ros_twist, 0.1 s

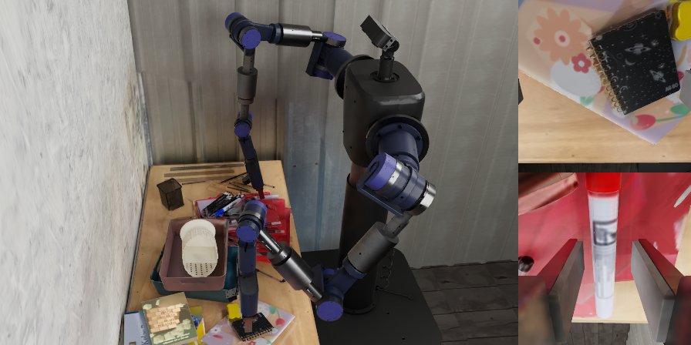R 300 -239 35, -23 -1 -97, 2 -100 1, 26. L 418 464 142, 2 -2 -100, 0 -100 2, 90. Camera 492 1497 1333, -9 -82 -56, -99 10 0

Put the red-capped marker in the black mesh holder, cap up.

right_twist: {linear: {x: -0.001, y: 0.000, z: -0.007}, angular: {x: 0.00, y: 0.00, z: 0.00}}
right_gripper: {position: 0.026}
left_twist: {linear: {x: 0.000, y: 0.000, z: 0.000}, angular: {x: 0.00, y: 0.00, z: 0.00}}
left_gripper: {position: 0.090}
